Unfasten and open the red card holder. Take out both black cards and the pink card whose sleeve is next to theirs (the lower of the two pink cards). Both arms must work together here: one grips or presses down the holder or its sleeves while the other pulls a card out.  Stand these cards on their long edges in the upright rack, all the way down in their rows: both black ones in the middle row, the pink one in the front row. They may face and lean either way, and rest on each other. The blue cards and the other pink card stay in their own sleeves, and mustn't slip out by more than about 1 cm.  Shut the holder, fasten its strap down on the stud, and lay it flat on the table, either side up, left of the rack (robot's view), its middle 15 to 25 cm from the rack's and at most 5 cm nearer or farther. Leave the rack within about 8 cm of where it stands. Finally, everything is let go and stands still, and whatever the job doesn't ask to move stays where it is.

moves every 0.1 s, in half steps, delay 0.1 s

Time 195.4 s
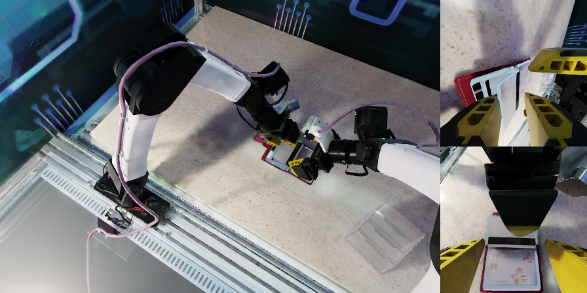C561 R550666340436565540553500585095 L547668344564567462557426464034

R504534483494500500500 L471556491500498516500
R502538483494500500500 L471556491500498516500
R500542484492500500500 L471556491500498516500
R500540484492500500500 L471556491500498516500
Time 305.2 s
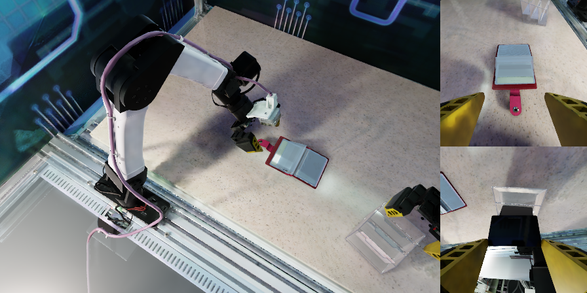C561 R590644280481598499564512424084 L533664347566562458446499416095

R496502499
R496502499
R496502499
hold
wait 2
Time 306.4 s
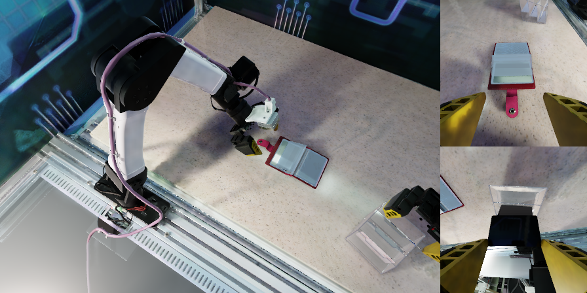C561 R590647280477597493564509423084 L532669344566562458446499416085

R502532508484498510500 L520516520503494497490
R503530512486500510500 L515516519502496499490
R506530515486500510500 L513518517501496502490
R509528518488500509500 L513516517502496501490
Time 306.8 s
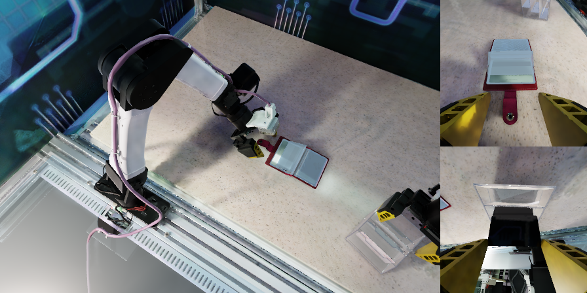C561 R590653279472595483563505423084 L533672345566562457447498415072

R509516520495500505500 L513508519504496499490
R509514520497500505500 L515500519506498498490
R509512520497500503500 L515496519505498497490
R509512520 L515496519505498497490
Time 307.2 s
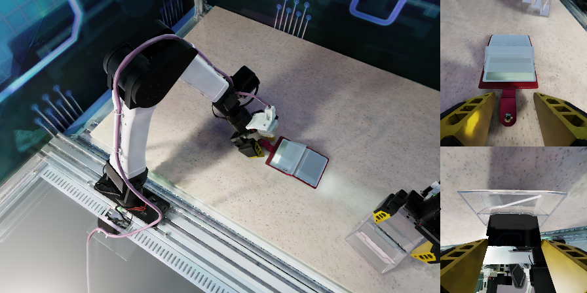C561 R590657280468592476563502422084 L533673344565562457447496415055

R507512519497500503500 L515494519505498497490
R506512517497500503500 L516494521505498497490
R506510517 L513492519505498497491
R506510515499500502500 L510494514506498498494
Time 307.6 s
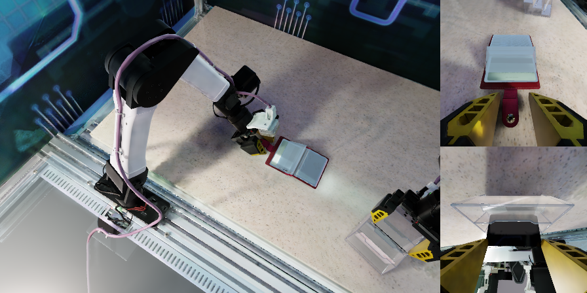C561 R591659280467591473563500422084 L534673346566562457447497415043

R506512515497500503500 L504498509
R506512515 L502498506
R506512515 L501498504
R505512513
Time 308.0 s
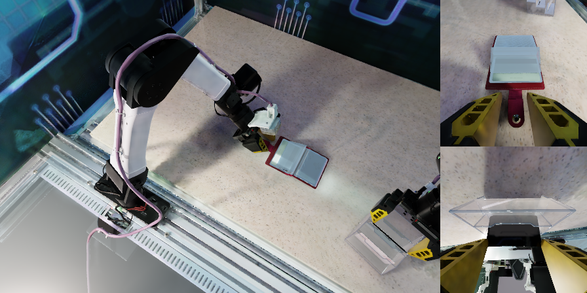C561 R591659281466590472563500422084 L535673347566563459448499415041

R505512513
R505512513
R505512513
R505512513
R505512513
R505512513
R505512513502500501514 L500498500499500498495
R505512513502500501512 L500498500499500498495
R505512513502500501508 L500498500500500500490
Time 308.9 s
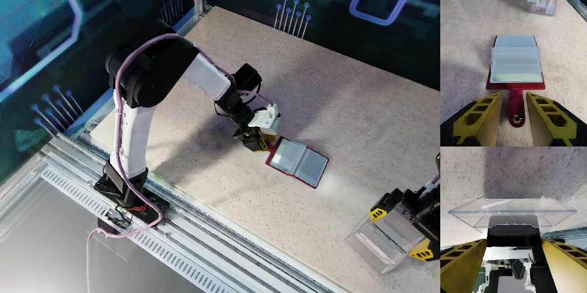C561 R591660281465589471563499422095 L535673347566563459448499415036

R503504512 L499498498500500500490
R503498510 L499498498500500500490
R502496508 L499498498500500500490
R502496506 L500498500500500500490
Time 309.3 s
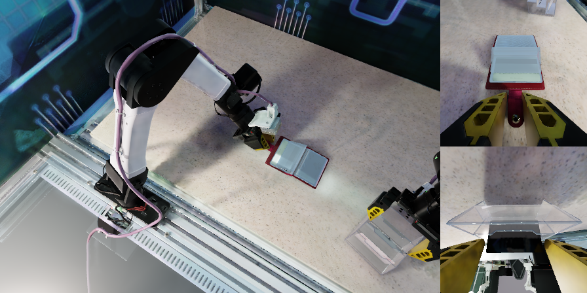C561 R591661282466589472563500422095 L535673347566563459448499415021

R501498502 L500498500500500500490
L500500500500500500495
L499500498500500500495
R500484500507498496500 L500500500500500500495
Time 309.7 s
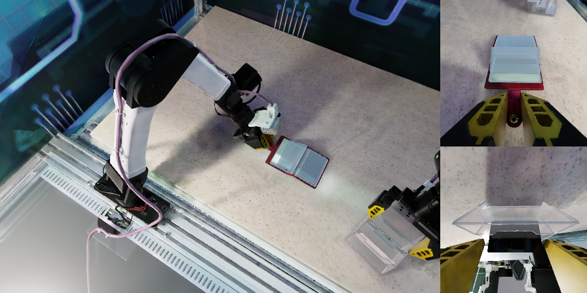C561 R591661282466590472563500422095 L535673347566563459448499414021

R500468500514498492500 L500500500500500500505
R500450500522500488500
R499434498529500484500
R498428494532500481500
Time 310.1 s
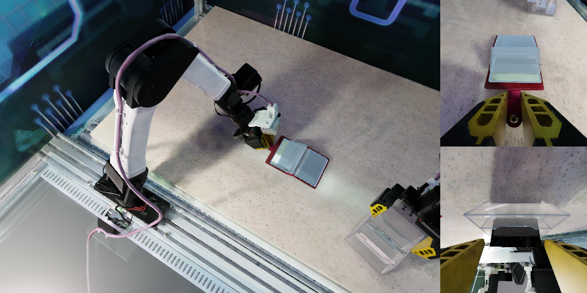C561 R592656283470593480563503422095 L535673347566563459448499414021

R496430491532500481500
R481448515530496494495
R469462541529492507495
R467478554525492516490
